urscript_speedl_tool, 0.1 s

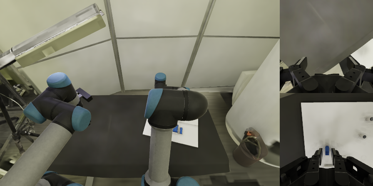R 127 924 756, 0 100 0, 96 0 -27, 21. L -317 650 429, 2 100 2, 78 0 -62, 85. Camera 970, -2 72 69, 100 2 0

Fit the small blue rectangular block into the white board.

speedl(in_tool([-0.001, 0.000, 0.007, 0.00, 0.00, 0.00]), a=5) # right
rq_move(192) # right
speedl(in_tool([0.000, 0.000, 0.000, 0.00, 0.00, 0.00]), a=5) # left
rq_move(0) # left
